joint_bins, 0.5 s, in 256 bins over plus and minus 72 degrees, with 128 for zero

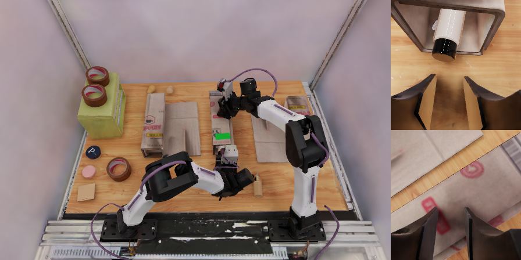R joints 20 120 90 -11 -32 -24, 482 -47 113, 42 71 -56, 86 -51 -1, 34. L joints -71 124 66 3 -63 -49, 273 -55 19, 92 5 -38, 4 -100 -3, 36. Camera -177 42 951, 55 2 -83, 1 -100 -2

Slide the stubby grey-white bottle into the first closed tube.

128 128 128 128 128 128 97 128 128 128 128 128 128 43
